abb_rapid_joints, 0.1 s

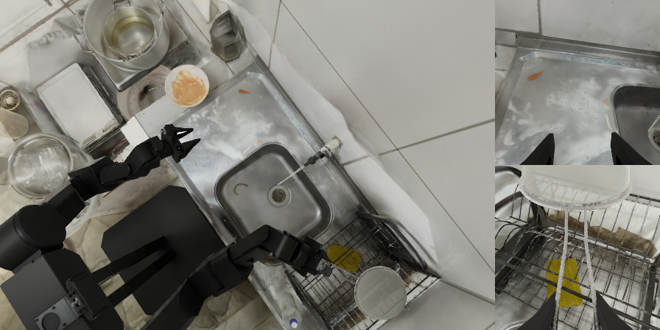R joints -42 -6 -1 -76 49 -53 77, 556 -331 384, 40 -79 -47, -89 -45 -1, 26. L joints 9 -23 -13 120 25 27 -55, 457 234 333, 91 -8 -41, 0 -98 19, 42. Camera 489 -26 1287, 6 8 -99, 81 -58 0
T_ROB_R: MoveAbsJ [-41.9,-5.7,-1.4,-76.0,48.5,-52.5,77.2], vmax, fine, tool0;
T_ROB_R: g_MoveTo 25.6;
T_ROB_L: MoveAbsJ [9.5,-22.7,-13.2,120.5,24.5,27.5,-55.1], vmax, fine, tool0;
T_ROB_L: g_MoveTo 41.7;

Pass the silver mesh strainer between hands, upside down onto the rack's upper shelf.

T_ROB_R: MoveAbsJ [-40.7,-6.5,-1.7,-72.1,45.8,-55.3,74.3], vmax, fine, tool0;
T_ROB_R: g_MoveTo 0.0;
T_ROB_L: MoveAbsJ [7.6,-24.7,-17.5,122.7,13.4,27.3,-57.6], vmax, fine, tool0;
T_ROB_L: g_MoveTo 42.2;
